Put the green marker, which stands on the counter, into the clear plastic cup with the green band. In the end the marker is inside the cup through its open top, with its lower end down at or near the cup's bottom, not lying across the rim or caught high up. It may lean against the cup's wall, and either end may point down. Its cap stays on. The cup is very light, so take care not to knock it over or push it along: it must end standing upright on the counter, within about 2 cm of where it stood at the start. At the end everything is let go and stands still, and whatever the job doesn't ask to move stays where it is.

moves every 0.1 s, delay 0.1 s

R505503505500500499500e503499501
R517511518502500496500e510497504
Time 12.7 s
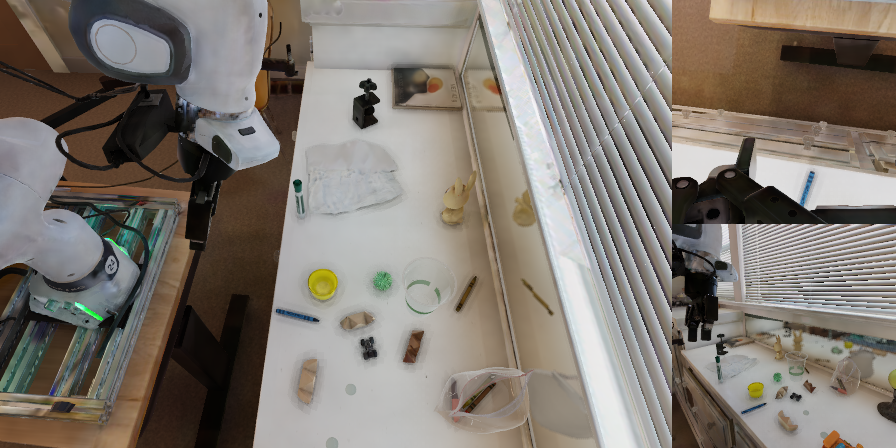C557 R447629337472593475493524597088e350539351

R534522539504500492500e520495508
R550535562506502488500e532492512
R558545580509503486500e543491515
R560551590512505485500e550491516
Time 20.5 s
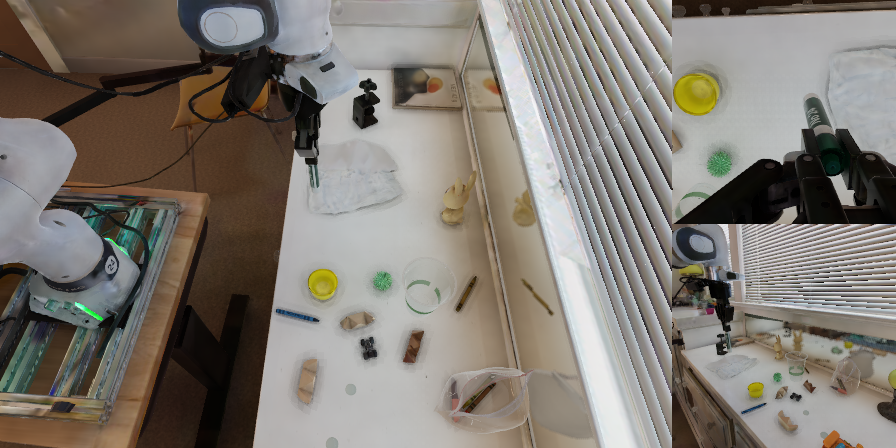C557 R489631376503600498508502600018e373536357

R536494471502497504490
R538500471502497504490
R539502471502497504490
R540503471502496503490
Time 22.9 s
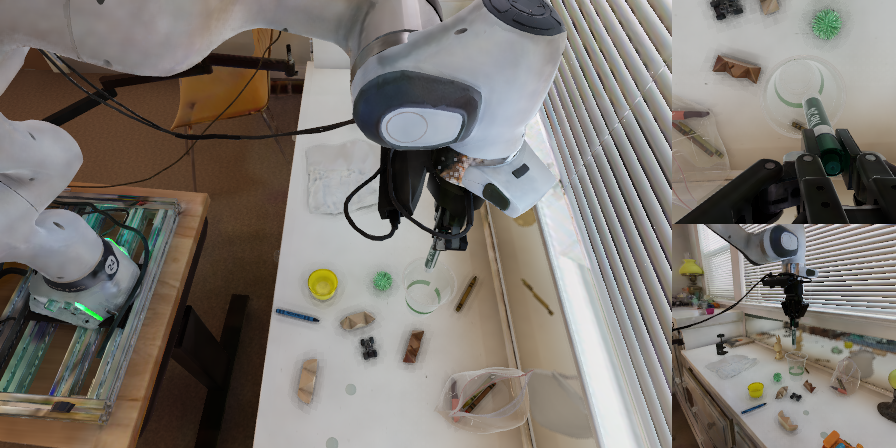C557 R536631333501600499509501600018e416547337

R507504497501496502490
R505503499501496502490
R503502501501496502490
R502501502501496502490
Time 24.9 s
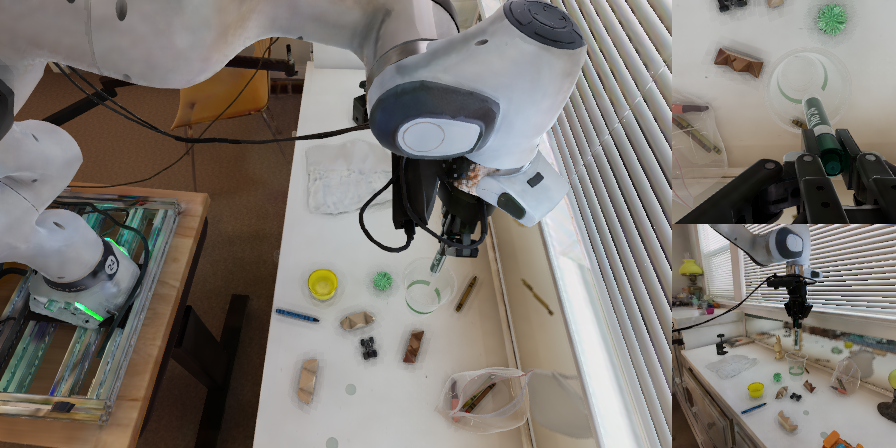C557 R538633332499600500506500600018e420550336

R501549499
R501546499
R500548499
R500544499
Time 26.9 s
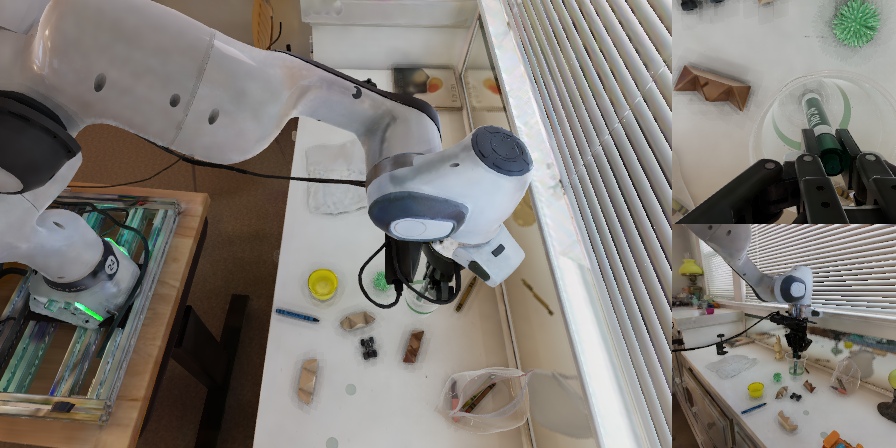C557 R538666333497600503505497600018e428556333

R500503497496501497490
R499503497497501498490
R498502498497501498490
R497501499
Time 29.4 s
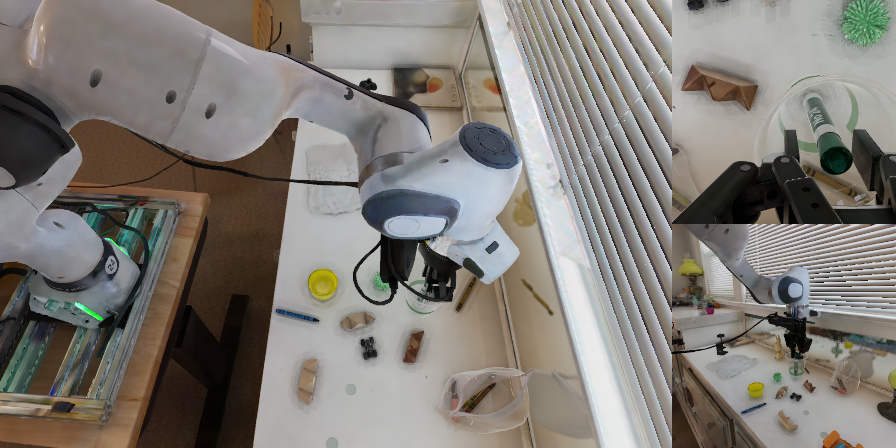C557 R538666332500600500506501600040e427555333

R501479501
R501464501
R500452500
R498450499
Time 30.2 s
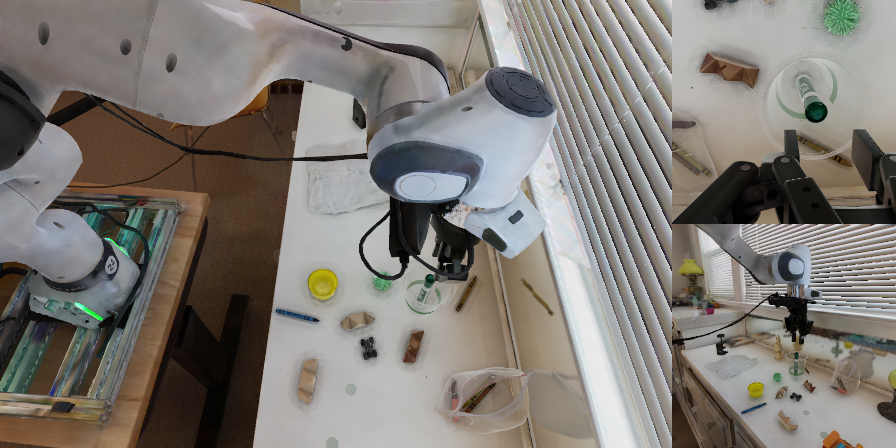C557 R539647332499600500507500600040e423552335

R497501499
R497501499
R498501499
R498501500
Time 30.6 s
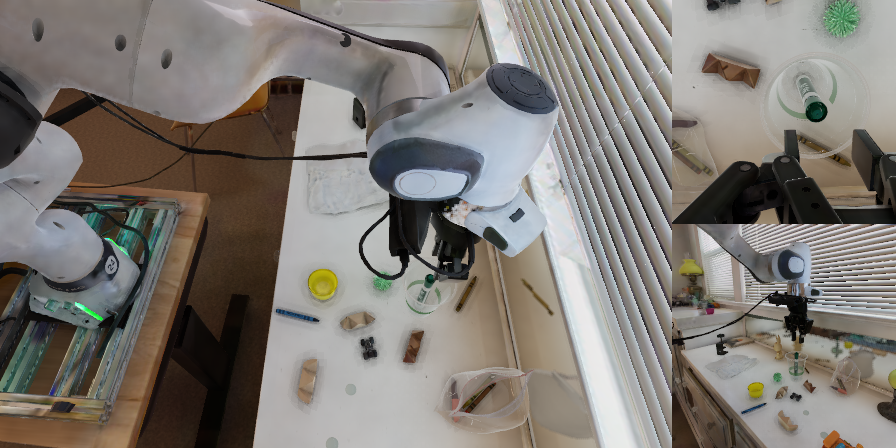C557 R539647332499600500506500600040e422552335

R498501500
hold
hold
hold
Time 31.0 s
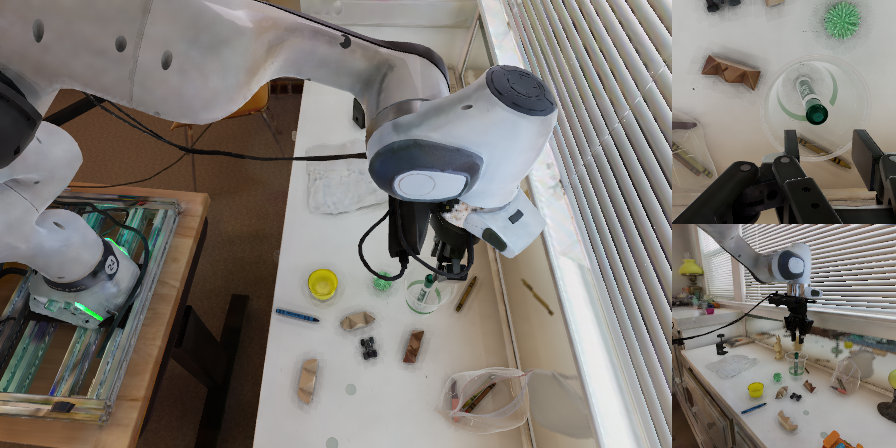C557 R538648332499600501506500600040e422552335

hold
hold
hold
hold
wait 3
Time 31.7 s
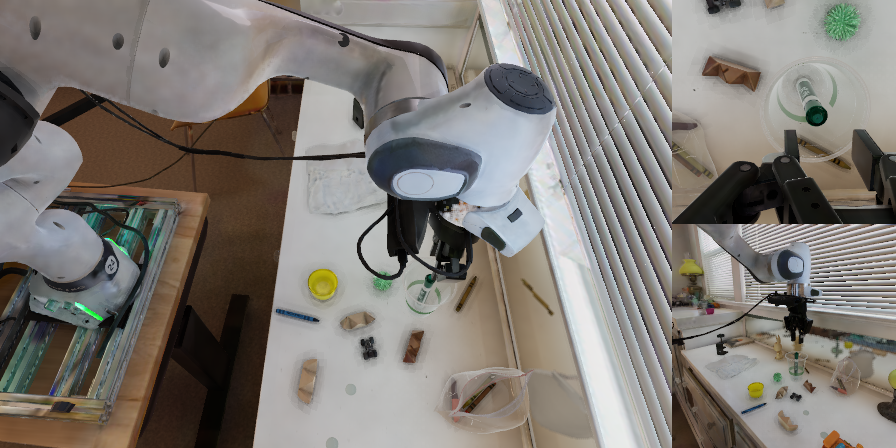C557 R538648332499600500506500600040e422551335

hold
hold
hold
hold
hold
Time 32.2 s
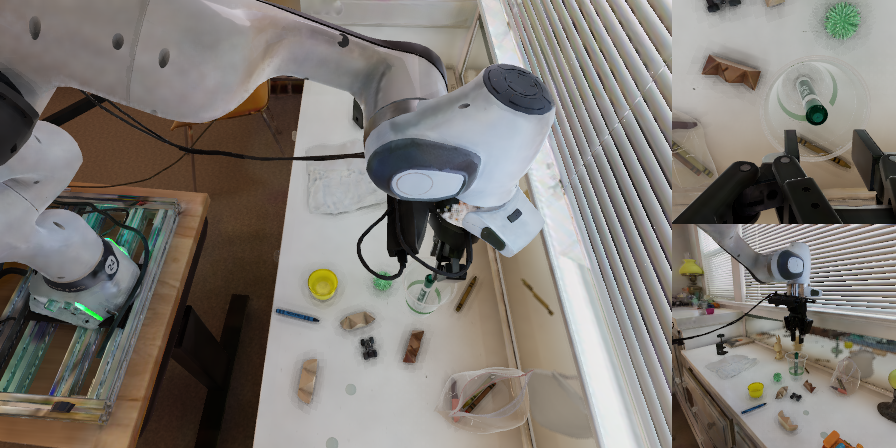C557 R538648332499600500506500600040e422551335

done
